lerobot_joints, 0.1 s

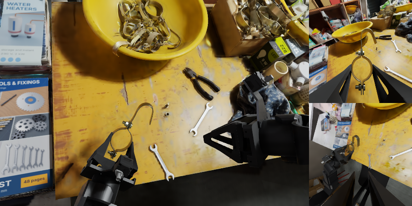R joints -57 31 50 -109 -82 -51 73, 468 -73 237, 27 55 -79, 25 -83 -49, 30. L joints 13 -10 -12 99 6 -20 -34, 507 95 116, 85 -44 -30, -51 -83 -22, 50. Camera 423 126 604, 32 -25 -92, -20 -96 19
{"right_j1.pos": -57.1, "right_j2.pos": 30.7, "right_j3.pos": 50.2, "right_j4.pos": -109.0, "right_j5.pos": -81.7, "right_j6.pos": -51.3, "right_j7.pos": 73.3, "right_grip.pos": 30, "left_j1.pos": 13.0, "left_j2.pos": -9.9, "left_j3.pos": -12.4, "left_j4.pos": 98.6, "left_j5.pos": 5.9, "left_j6.pos": -20.0, "left_j7.pos": -33.8, "left_grip.pos": 50}

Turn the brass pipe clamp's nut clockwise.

{"right_j1.pos": -56.9, "right_j2.pos": 30.7, "right_j3.pos": 50.3, "right_j4.pos": -109.1, "right_j5.pos": -81.8, "right_j6.pos": -51.5, "right_j7.pos": 73.1, "right_grip.pos": 30, "left_j1.pos": 14.7, "left_j2.pos": -9.9, "left_j3.pos": -9.7, "left_j4.pos": 94.6, "left_j5.pos": 9.3, "left_j6.pos": -19.0, "left_j7.pos": -39.8, "left_grip.pos": 8}
